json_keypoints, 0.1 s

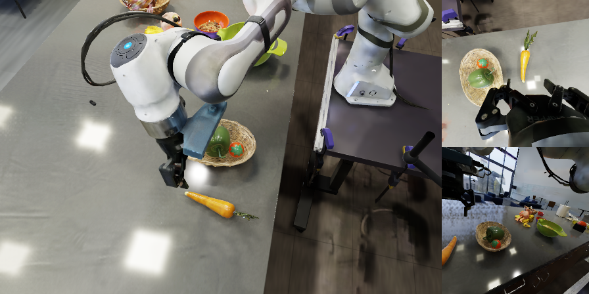R 623 -403 136, 2 27 -96, 100 -9 0, 87. Camera 987 -238 805, -55 -15 -82, -27 96 1
{"arm": {"points": [620.5, -434.7, 251.6, 569.4, -397.9, 136.2, 676.4, -407.3, 135.8]}}

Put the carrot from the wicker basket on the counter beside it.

{"arm": {"points": [625.3, -433.7, 246.7, 575.0, -395.7, 131.3, 681.9, -406.5, 131.2]}}
